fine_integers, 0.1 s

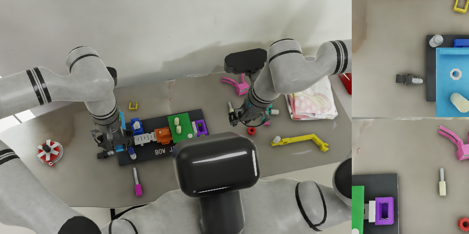R 281 -168 132, 17 1 -98, 3 -100 0, 29. L 267 170 138, -1 0 -100, 2 -100 0, 20. Camera -61 85 870, 47 -9 -88, -20 -98 0
28126,-16784,13248,-31229,-407,-2737,2892,26699,16999,13781,-31410,-298,112,1960

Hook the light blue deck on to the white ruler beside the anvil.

28136,-16778,13261,-31232,-403,-2733,2830,25203,13966,13030,-31411,-171,95,0
